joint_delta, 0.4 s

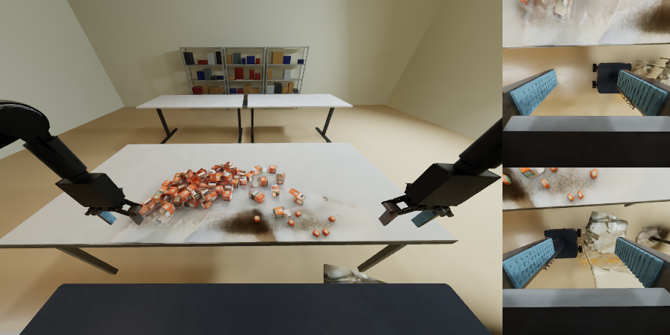R joints 31 4 -113 107 117 33, 328 -430 382, 0 2 -100, -4 -100 -2, 84. L joints -24 7 -111 78 -110 151, 364 427 328, 0 -1 -100, -2 -100 1, 84. Torso joints 404. Base. Camera 108 1 772, 78 0 -63, 0 -100 0

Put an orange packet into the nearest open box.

B520500501
